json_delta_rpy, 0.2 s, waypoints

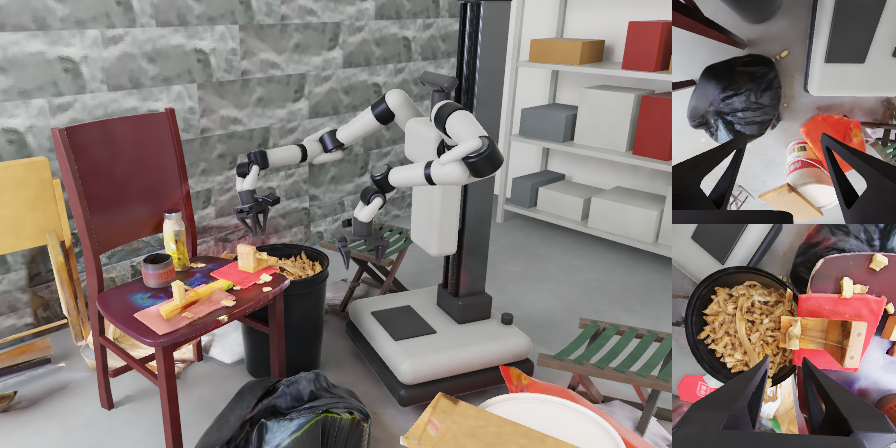R 527 -137 100, -18 23 -96, 80 60 0, 40. L 307 182 87, 0 0 -100, -100 -1 0, 89. Camera 913 1639 779, -32 -88 -34, -94 34 0

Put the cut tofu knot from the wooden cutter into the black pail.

{"right": {"position": {"x": 1.6, "y": 5.2, "z": -11.0}, "rotation": {"roll": 0.3, "pitch": 0.1, "yaw": -0.3}}}
